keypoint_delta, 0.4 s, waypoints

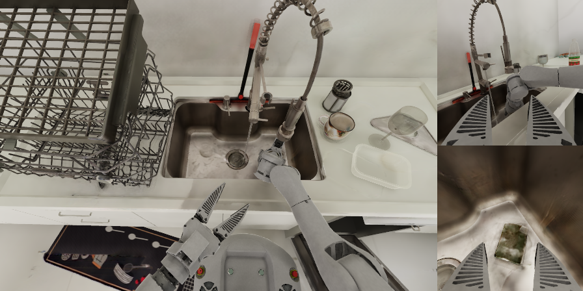R 250 874 452, 28 80 53, 88 0 -47, 101. L 36 573 165, 63 13 77, 75 16 -64, 79. Camera 931, -1 86 51, 100 1 0

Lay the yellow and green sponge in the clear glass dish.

R520534529500499498493499507 L500500500504500497497499503
